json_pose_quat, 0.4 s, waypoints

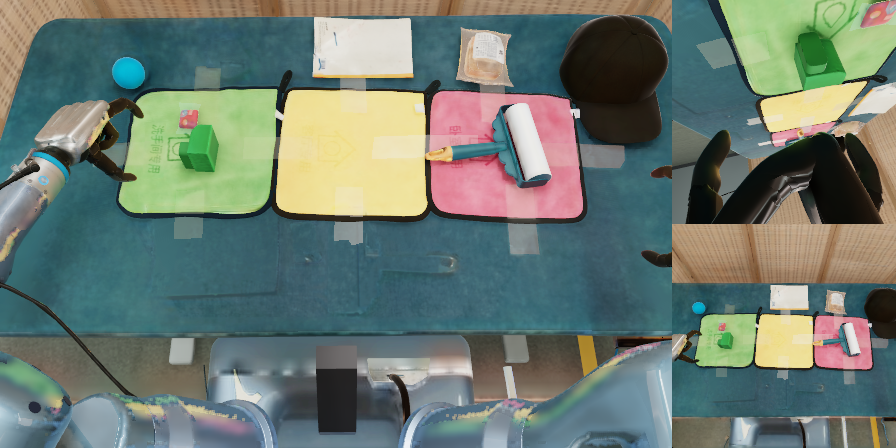R 295 -417 231, 48 46 -75, 84 -2 53, 96, tips -18 78 133, -24 158 136, -35 86 99, -47 84 79, -64 80 73. L 446 329 157, 12 -74 -66, 98 -3 21, 95, tips 36 76 129, 48 157 129, 46 83 83, 57 81 65, 70 83 52. Camera -11 0 853, 42 1 -91, 1 -100 0
{"right": {"position": [0.295, -0.417, 0.231], "rotation": [0.032, 0.619, 0.700, 0.354], "gripper": 0.096, "thumb": [-0.018, 0.078, 0.133], "index": [-0.024, 0.158, 0.136], "middle": [-0.035, 0.086, 0.099], "ring": [-0.047, 0.084, 0.079], "little": [-0.064, 0.080, 0.073]}, "left": {"position": [0.446, 0.329, 0.157], "rotation": [0.349, 0.682, 0.603, -0.222], "gripper": 0.095, "thumb": [0.036, 0.076, 0.129], "index": [0.048, 0.157, 0.129], "middle": [0.046, 0.083, 0.083], "ring": [0.057, 0.081, 0.065], "little": [0.070, 0.083, 0.052]}}

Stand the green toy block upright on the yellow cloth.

{"left": {"position": [0.514, 0.316, 0.099], "rotation": [0.297, 0.650, 0.631, -0.301]}}
